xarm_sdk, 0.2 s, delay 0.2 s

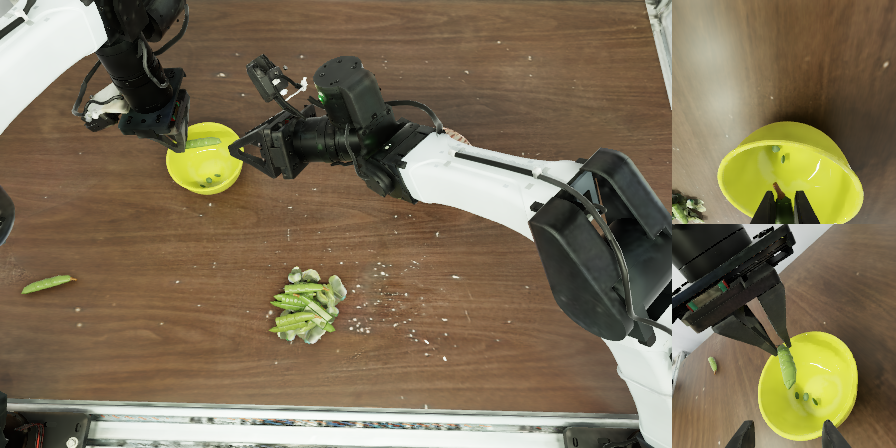R 382 117 107, 14 92 -37, 77 -34 -54, 36. L 397 219 83, -16 -12 -98, 99 -4 -15, 10. Camera 31 -19 726, 36 2 -93, 3 -100 -1
right.set_servo_cartesian([382.0, 117.0, 107.1, -124.3, -49.0, 18.5])
right.set_gripper_position(346)
left.set_servo_cartesian([397.3, 219.0, 83.3, -171.1, 7.2, 89.1])
left.set_gripper_position(95)

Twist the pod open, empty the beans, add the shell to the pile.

right.set_servo_cartesian([387.2, 130.4, 104.5, -116.5, -37.2, 8.6])
right.set_gripper_position(281)
left.set_servo_cartesian([397.3, 218.9, 83.3, -171.1, 7.1, 89.0])
left.set_gripper_position(56)
